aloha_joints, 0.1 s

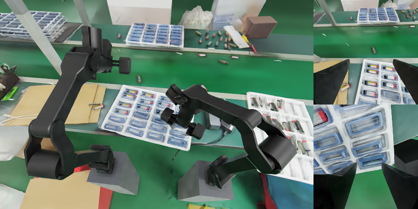R joints 41 85 59 -65 -6 66, 166 -70 84, -9 6 -99, -43 -90 -2, 50. L joints 0 70 73 -44 -1 1, 352 242 284, 76 1 -64, 0 -100 -2, 85. Camera -121 5 700, 57 6 -82, 10 -99 0
[0.003, 1.220, 1.280, -0.763, -0.011, 0.012, 0.99, 0.708, 1.487, 1.024, -1.138, -0.112, 1.148, 0.58]

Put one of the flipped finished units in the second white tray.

[0.003, 1.220, 1.280, -0.763, -0.011, 0.012, 0.99, 0.591, 1.518, 1.045, -1.077, -0.177, 1.407, 0.43]
